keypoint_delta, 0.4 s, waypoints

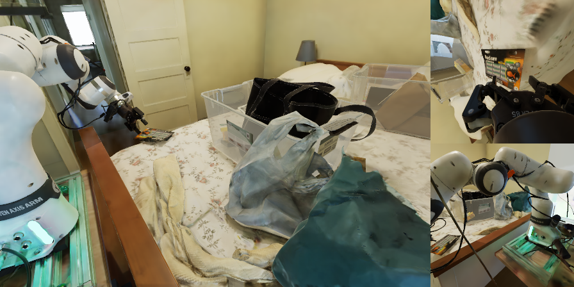R -404 494 1023, 67 67 -32, -61 74 28, 87. Camera 534, -2 50 86, 100 4 0

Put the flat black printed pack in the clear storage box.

R537533480499502503505496500
